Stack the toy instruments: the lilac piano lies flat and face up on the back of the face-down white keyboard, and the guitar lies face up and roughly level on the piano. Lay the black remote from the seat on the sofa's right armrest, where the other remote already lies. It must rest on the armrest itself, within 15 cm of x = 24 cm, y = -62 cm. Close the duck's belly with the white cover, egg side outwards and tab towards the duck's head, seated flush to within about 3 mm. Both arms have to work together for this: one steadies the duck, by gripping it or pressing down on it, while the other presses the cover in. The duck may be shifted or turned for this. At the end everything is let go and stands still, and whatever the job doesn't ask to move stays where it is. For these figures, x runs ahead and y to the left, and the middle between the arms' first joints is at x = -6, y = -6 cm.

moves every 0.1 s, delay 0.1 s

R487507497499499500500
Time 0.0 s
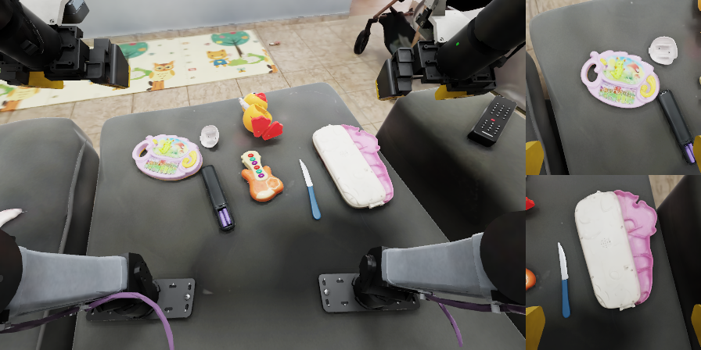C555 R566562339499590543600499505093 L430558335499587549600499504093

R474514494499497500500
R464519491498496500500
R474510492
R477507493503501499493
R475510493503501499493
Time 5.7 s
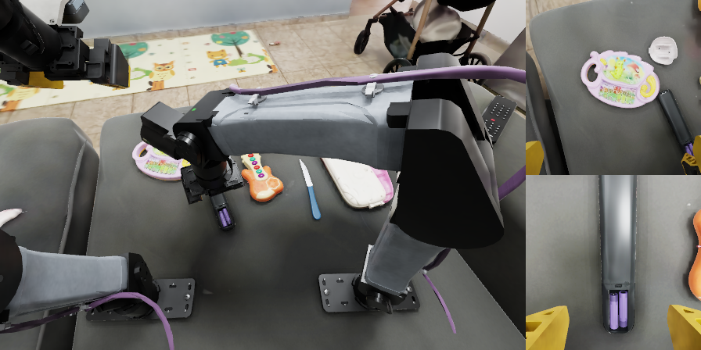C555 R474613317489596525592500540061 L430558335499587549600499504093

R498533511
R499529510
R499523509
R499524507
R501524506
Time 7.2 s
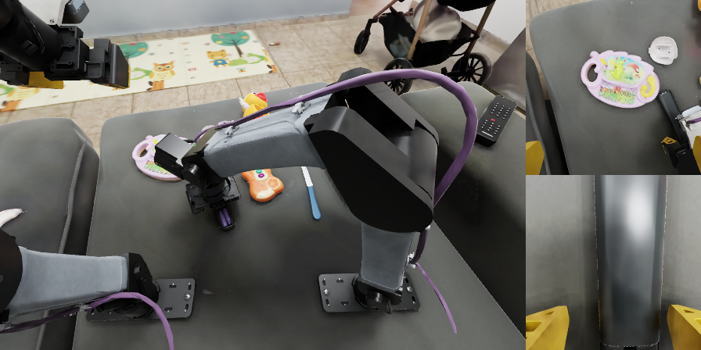C555 R472631320489596525592500540061 L430558335499587549600499504093

R505507502
R501504501
hold
R499501498
R500500498
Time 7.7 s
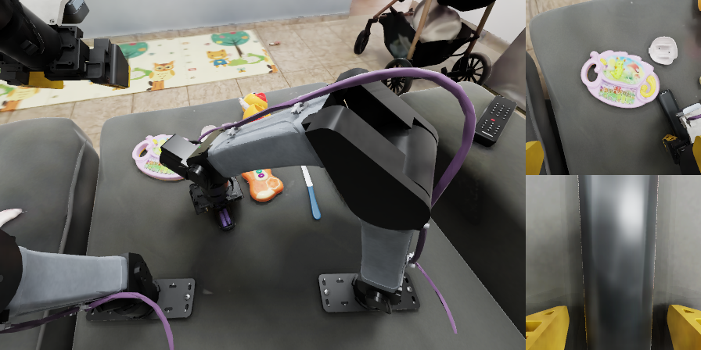C555 R473632321489596526592499540061 L430558335499587549600499504093

R500501498
R500500498
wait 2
R500500498499500501460
R500500499499500500460
R500499499499500500460
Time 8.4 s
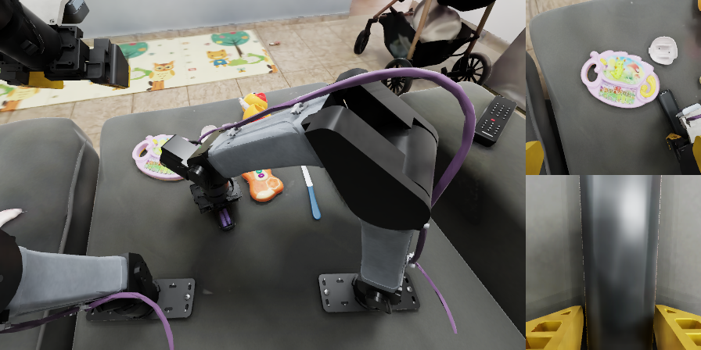C555 R473633321489596525591500540038 L430558335499587549600499504093

R500499500500500500463
R500499500500500500462
R500499500500500500462
R502484500 L495513506496503501487
R504470500 L490525513492505501487
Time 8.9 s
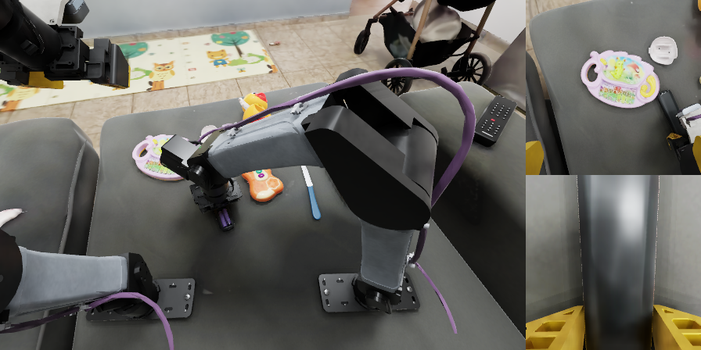C555 R473633321489596525591500540039 L429558336499587549600499504087

R504456501 L486537518489508502493
R504456501 L488529516492507502500
R512451503502503503490 L489527516493509502486
R521451503502506503490 L488525517494510503486
R530451503502508503490 L485533520492510503493
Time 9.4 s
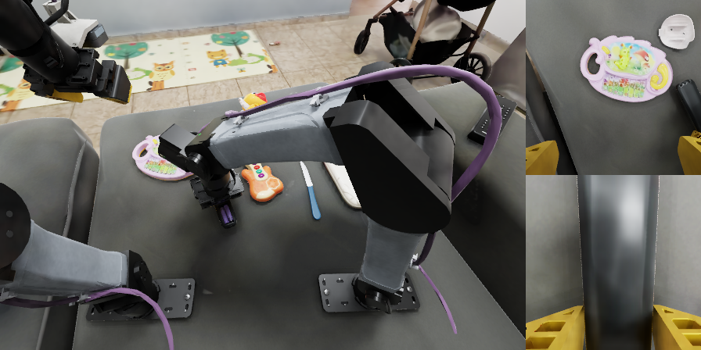C555 R476624321491597523592499539039 L425571341501594535600500496067

R524460502502507502490 L488526516494508502500
R529466500502507502490 L488528515493508502486
R535471498501508500490 L486528516492509503486
R543469498501510500490 L483535519490510503493
R533471499501508501490 L486526515493508503500
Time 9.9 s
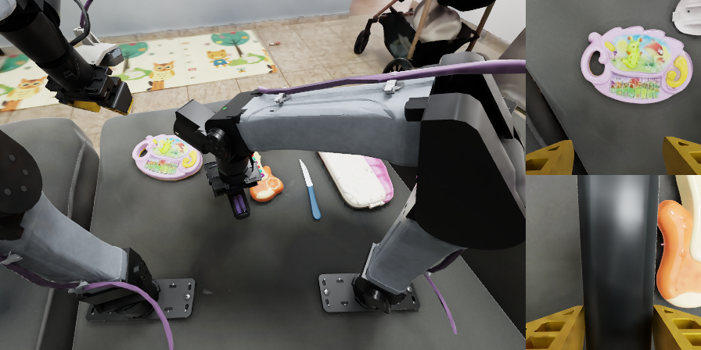C555 R487613322492597524595500531039 L421585347504598521599499486053

R533470499502508501490 L485522516494508504486
R535472498502508500490 L484519518495509504487
R542470498501510500490 L481526522492510504493
R534474498501508500490 L485522516494508503500
R534473497501508500490 L485523515493508503486
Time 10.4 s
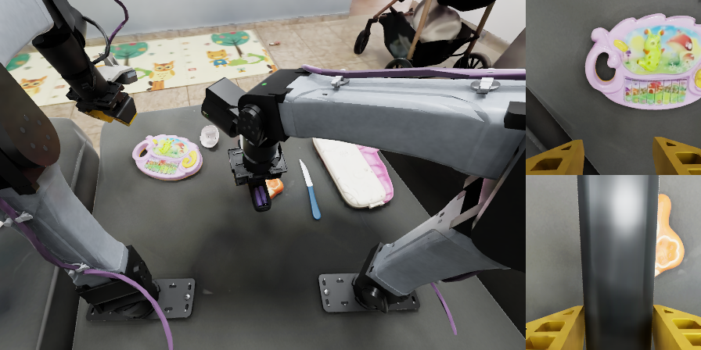C555 R499605323493596526598501522039 L416598354503600509597499477040

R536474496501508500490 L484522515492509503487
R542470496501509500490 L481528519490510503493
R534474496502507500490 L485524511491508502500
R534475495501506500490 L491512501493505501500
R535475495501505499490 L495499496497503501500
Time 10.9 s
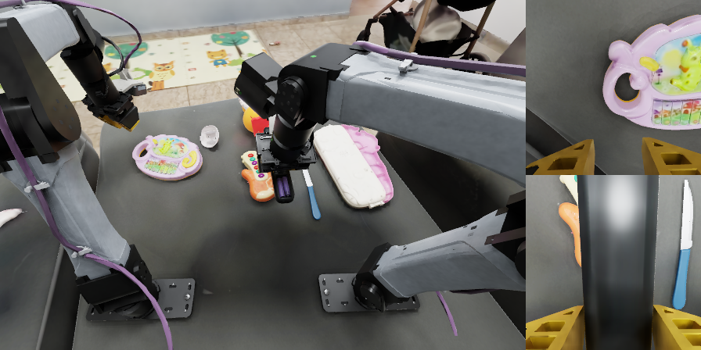C555 R511598323496597526599501512039 L411609360501600500595500469026

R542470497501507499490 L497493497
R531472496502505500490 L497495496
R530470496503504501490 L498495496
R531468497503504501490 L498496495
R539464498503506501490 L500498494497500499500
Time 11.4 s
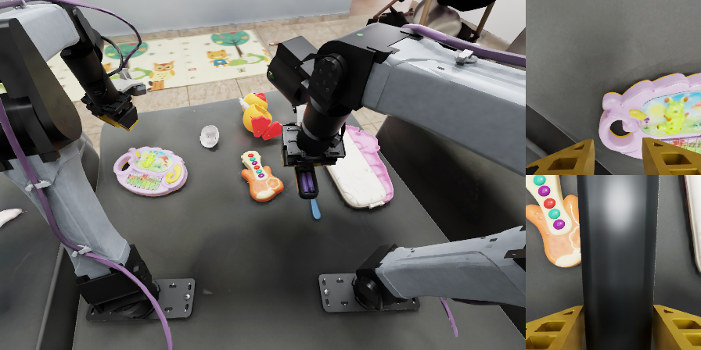C555 R524592323500597524600499502039 L410607361499600502595501467026

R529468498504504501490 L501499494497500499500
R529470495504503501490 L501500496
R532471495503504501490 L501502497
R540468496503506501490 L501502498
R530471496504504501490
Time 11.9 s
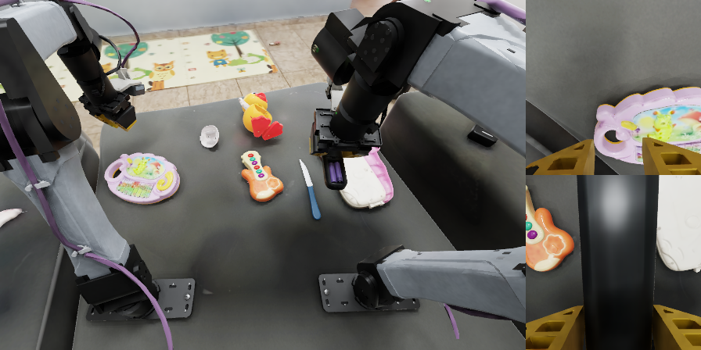C555 R539584325503597524600500490039 L411606360500600500594500467026

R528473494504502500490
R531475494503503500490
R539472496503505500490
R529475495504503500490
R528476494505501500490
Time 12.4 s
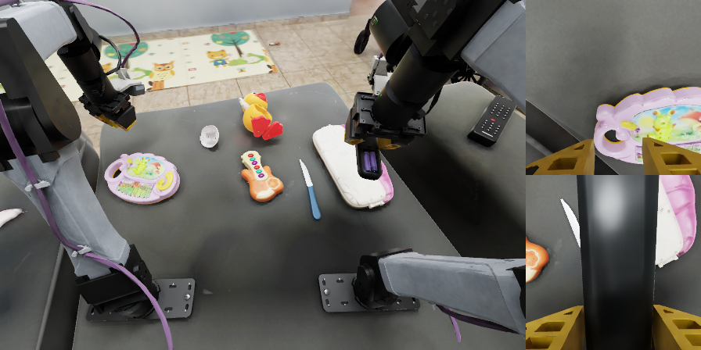C555 R553578326506597524598499479039 L411606360500600500594500467026

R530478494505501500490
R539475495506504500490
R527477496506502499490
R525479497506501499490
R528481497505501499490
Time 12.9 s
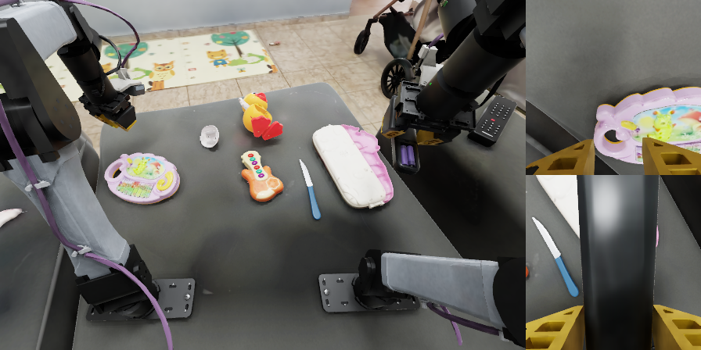C555 R566574325508597525596499473039 L411607360500600500594500467026

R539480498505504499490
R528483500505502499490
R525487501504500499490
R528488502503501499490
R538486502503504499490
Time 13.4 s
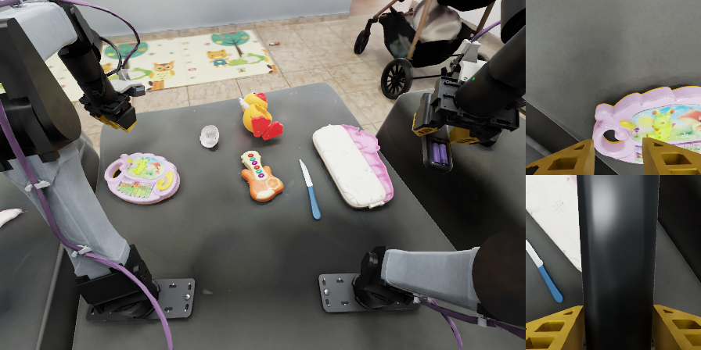C555 R580572324510596525593500464039 L411607359500600499594500467026

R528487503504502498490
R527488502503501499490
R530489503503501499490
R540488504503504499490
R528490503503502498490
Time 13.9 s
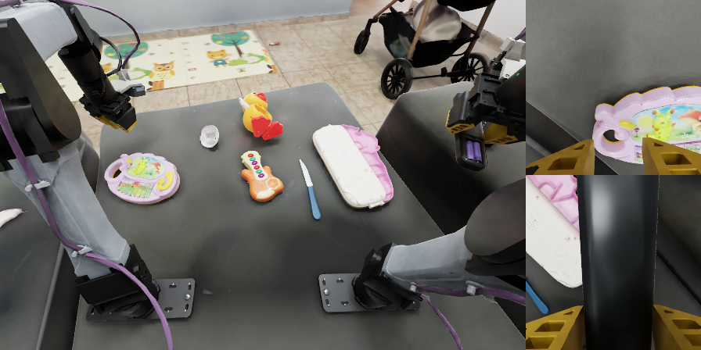C555 R596571324512597523589500455039 L411607359500600499594500467026

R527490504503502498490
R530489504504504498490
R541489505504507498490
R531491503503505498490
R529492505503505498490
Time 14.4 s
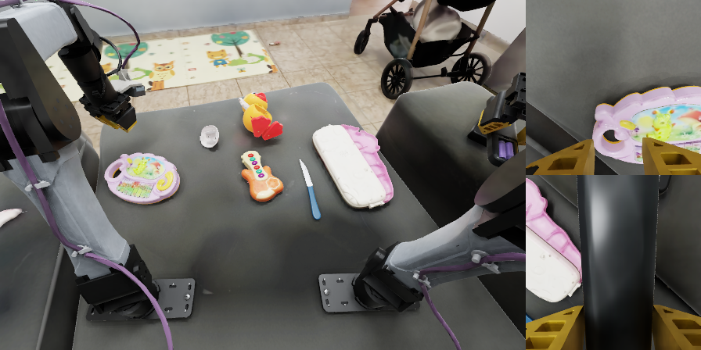C555 R610572324513597520585500447039 L411607359500600499594500467026

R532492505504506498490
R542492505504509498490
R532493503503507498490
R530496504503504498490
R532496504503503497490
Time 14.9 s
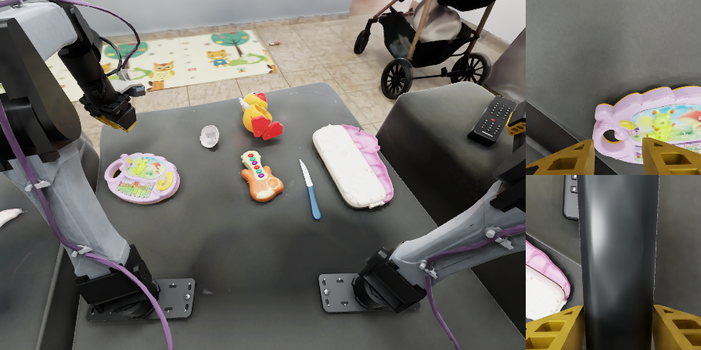C555 R622573324513597518580501439039 L411607359500600499594500467026

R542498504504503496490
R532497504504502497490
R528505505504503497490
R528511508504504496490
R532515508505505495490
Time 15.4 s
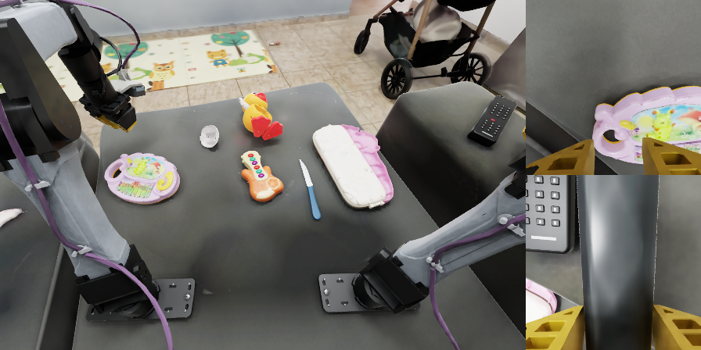C555 R634577324514597518576501435039 L411607359500600499594500467026

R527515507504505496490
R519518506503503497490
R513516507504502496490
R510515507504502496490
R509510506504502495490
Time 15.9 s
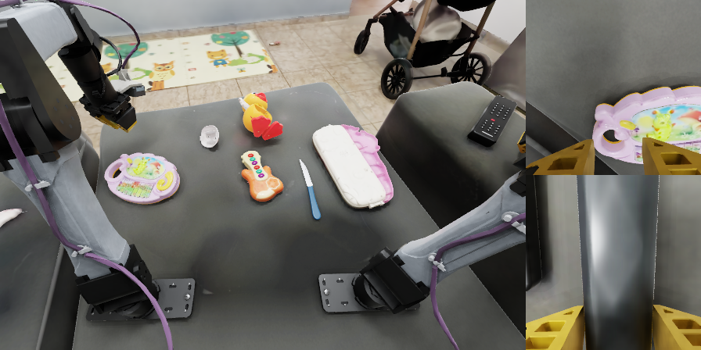C555 R639588324513598516574501433039 L411607359500600499594500467026

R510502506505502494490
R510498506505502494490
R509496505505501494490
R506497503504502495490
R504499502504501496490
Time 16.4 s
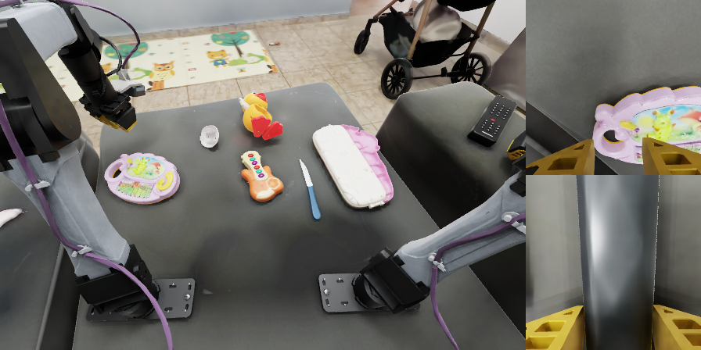C555 R641592326515597518574500433039 L411607359500600499594500467026

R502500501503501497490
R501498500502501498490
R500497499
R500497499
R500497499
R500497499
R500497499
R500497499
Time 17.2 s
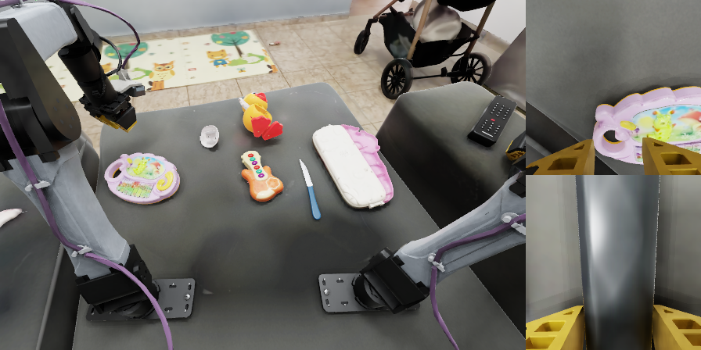C555 R642593326517597519574500433039 L411607359500600499594500467026

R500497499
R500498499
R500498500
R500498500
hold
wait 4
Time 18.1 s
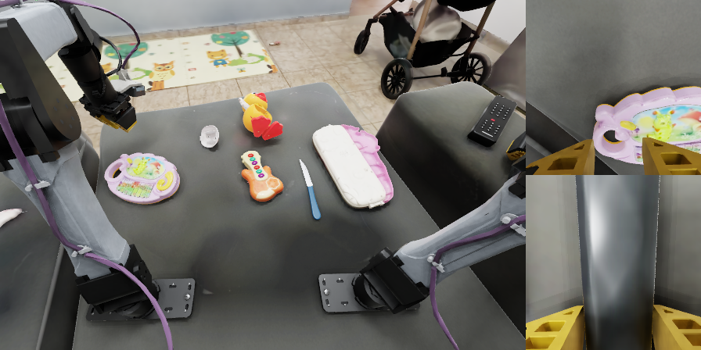C555 R642593326518596520574500432039 L411607359500600499594500467026

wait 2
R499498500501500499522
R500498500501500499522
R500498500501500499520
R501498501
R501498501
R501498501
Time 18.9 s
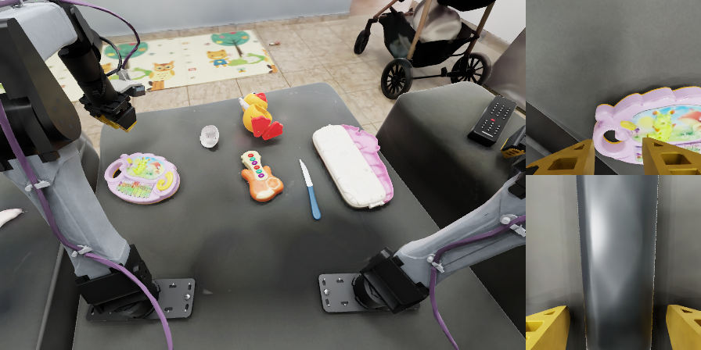C555 R641593325518596520573500432059 L411607359500600499594500467026

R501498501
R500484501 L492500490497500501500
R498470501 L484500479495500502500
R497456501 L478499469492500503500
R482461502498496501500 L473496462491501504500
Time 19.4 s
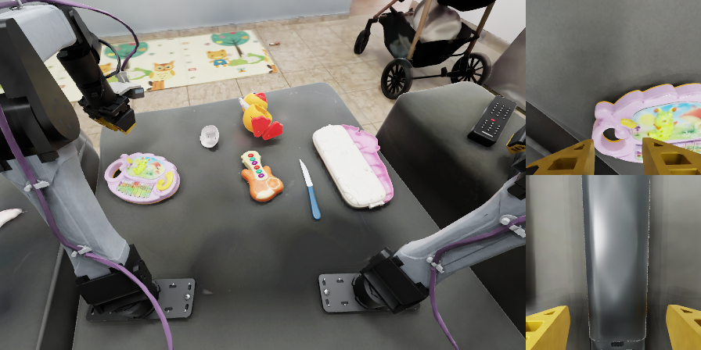C555 R643584326523595523573499432059 L408609356500600495595498469026

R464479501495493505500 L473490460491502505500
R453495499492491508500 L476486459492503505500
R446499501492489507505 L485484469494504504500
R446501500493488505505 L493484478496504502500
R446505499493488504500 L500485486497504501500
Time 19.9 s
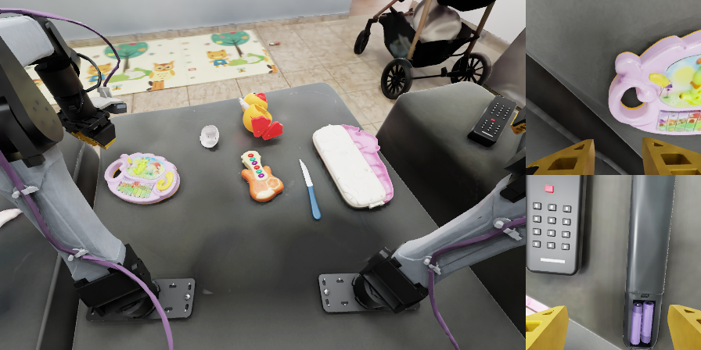C555 R629576328518595523579500439064 L399610347496599488595501469026

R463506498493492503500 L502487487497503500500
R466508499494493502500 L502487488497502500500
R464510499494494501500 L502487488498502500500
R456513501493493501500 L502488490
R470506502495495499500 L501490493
